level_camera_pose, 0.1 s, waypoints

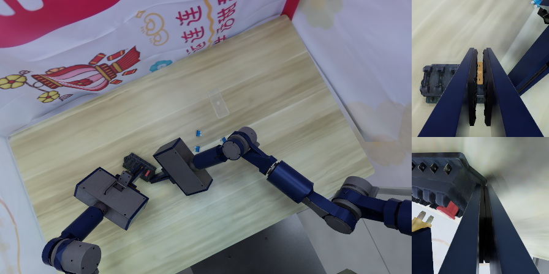R -146 846 5, -71 67 -22, 58 38 -72, 0. L -179 798 31, 34 76 55, 85 -1 -52, 4. Camera 868, 1 99 16, 100 -1 0
R463712251429567478558538428000 L455700258534576555585499448004

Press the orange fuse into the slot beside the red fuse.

R464712251430568478559537428000 L455702257535576555585499448000
